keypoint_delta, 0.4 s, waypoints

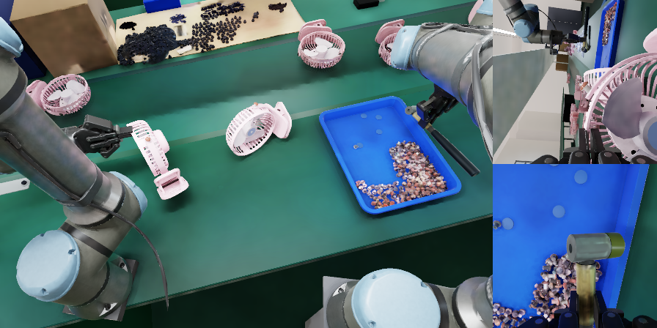R 437 653 522, -5 100 -4, 92 6 39, 16. L -331 580 471, 96 9 27, -5 99 -14, 6. Camera 776, -5 85 53, 100 6 0

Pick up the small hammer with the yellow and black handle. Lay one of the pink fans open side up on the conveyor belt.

R411507467442475471409486460 L494543511507470488500485498
